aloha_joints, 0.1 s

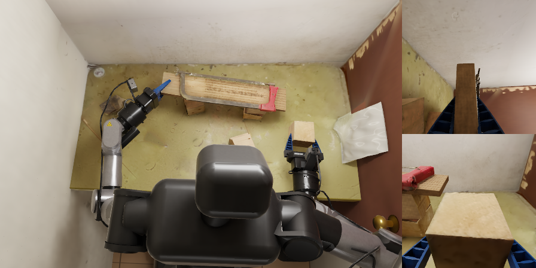R joints 30 -73 31 -130 77 54 36, 318 -344 155, 98 -5 -22, -5 -100 -1, 79. L joints -11 25 6 -86 -69 -44 -90, 509 180 193, 77 -64 -4, 0 -7 100, 21. Camera -27 28 1275, 30 1 -96, 4 -100 0
[-0.196, 0.437, 0.100, -1.508, -1.205, -0.770, -1.575, 0.21, 0.525, -1.272, 0.549, -2.270, 1.346, 0.945, 0.625, 0.79]

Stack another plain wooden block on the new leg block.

[-0.196, 0.437, 0.100, -1.508, -1.205, -0.770, -1.575, 0.00, 0.404, -1.225, 0.657, -2.280, 1.325, 0.891, 0.522, 0.39]
